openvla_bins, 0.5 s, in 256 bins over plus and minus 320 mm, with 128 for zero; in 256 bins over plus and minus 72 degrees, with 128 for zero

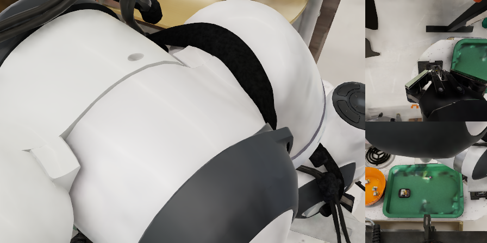R 195 147 958, -2 49 87, -95 -28 14, 15. Camera 954, 0 -48 -88

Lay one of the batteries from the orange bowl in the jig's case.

128 129 129 128 128 128 15
